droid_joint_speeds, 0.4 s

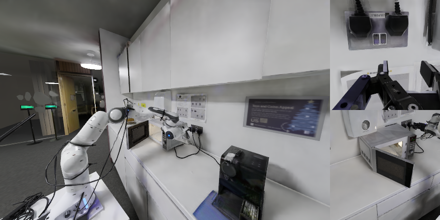R joints -5 38 -29 -84 134 136 -124, 823 -338 253, 100 2 -7, -2 100 1, 53. Camera -68 -763 562, 76 63 -14, 64 -77 -1

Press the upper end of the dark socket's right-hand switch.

[-0.01, 0.10, 0.01, 0.14, 0.09, 0.03, -0.02, 0.39]
